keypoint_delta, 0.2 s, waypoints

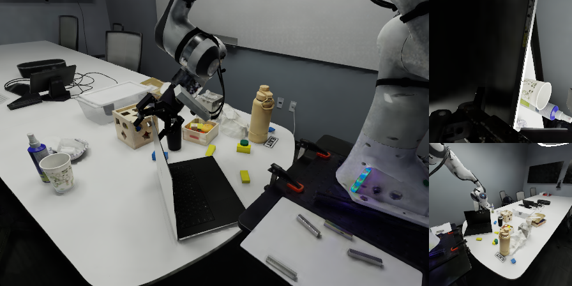R -196 366 617, -62 70 -36, -60 -72 -35, 88. Camera 591, 2 54 84, 100 -4 0

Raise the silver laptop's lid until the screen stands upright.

R491501494504499499508509498
